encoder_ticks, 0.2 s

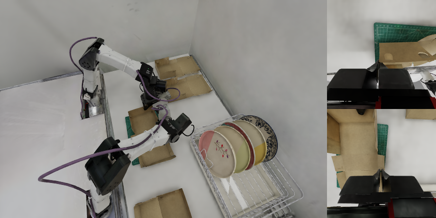R joints 24 115 84 -40 -39 -60, 359 -53 80, -3 68 -74, 100 3 -1, 4. L joints -27 113 86 -59 4 -30, 305 119 76, 2 -8 -100, 4 -100 9, 2. Camera 253 -375 825, 16 51 -84, 95 -30 0
2325,3355,3000,1591,1610,1361,4,1741,3335,3029,1378,2090,1711,2

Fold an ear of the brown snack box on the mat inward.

2332,3366,3009,1608,1613,1372,3,1737,3363,3012,1394,2078,1707,0
